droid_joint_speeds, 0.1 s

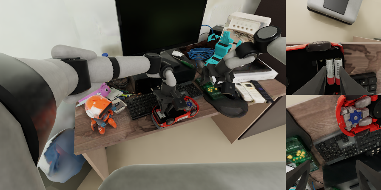R joints -41 49 -27 -87 -64 -72 -45, 544 -240 159, 20 18 -96, -1 98 18, 69. L joints -61 12 -72 -71 -15 -21 -86, 446 -34 93, -29 7 -96, -30 94 16, 20. Torso joints 600. Base. Camera 63 61 586, 70 0 -71, -2 -100 -1

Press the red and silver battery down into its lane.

[0.00, 0.00, 0.00, 0.00, 0.00, 0.00, 0.00, 0.22, -0.18, -0.16, -0.09, 0.58, 0.21, -0.29, 0.06, 1.00, 0.000, 0.000, 0.000, 0.00]
